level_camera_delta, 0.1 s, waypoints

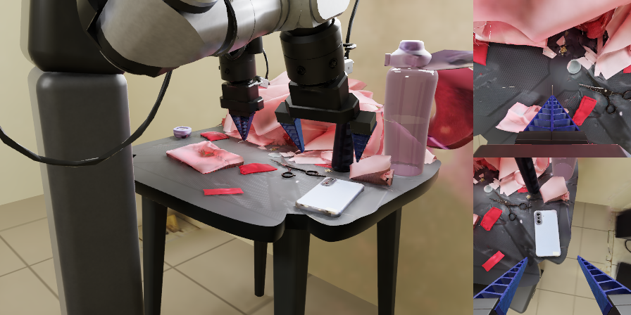R 164 210 721, 28 87 41, 82 0 -57, 102. L 21 273 1078, 13 98 16, 80 -1 -60, 1. Camera 330, 0 29 96, 100 0 0

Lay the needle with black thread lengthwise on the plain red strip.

R501501501500500500501 L490486469498508499499
